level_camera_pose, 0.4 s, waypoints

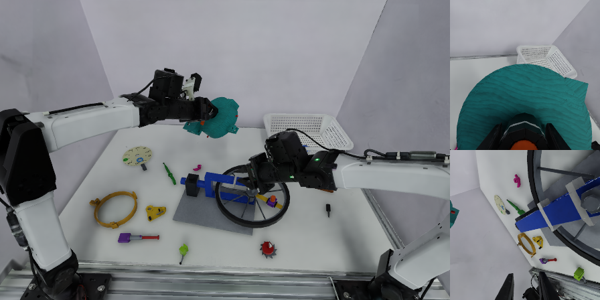R 56 480 433, -68 59 43, 31 77 -56, 25. L -41 374 614, 65 43 63, 76 -45 -48, 35. Camera 666, 2 66 75, 100 -2 0
R514620358432559543531577444025 L490593403565543563576455452035

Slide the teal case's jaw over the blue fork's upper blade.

R512609352416529546514593467024 L491583390576517563557436448000
